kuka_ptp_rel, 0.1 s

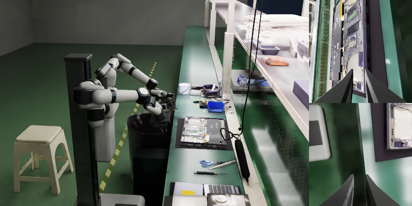R joints -97 84 -81 -131 35 33 -53, 388 -169 98, 22 32 -92, 97 -12 19, 16. L joints -83 91 -92 -121 5 -21 -8, 429 174 87, 60 -65 -47, -59 4 -81, 16. Torso joints 400. Base. Camera 480 -1760 832, -8 94 -34, 100 9 0

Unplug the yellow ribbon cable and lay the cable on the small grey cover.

R: PTP_REL {A1 0.31, A2 3.23, A3 0.00, A4 0.91, A5 1.69, A6 -3.77, A7 -1.20}
R: GRIP(16.2)
L: PTP_REL {A1 -2.11, A2 -0.72, A3 0.47, A4 -3.10, A5 2.52, A6 6.13, A7 -4.80}
L: GRIP(15.5)
SET_base({forward 0.0, left 0.0, turn_left 0.06})
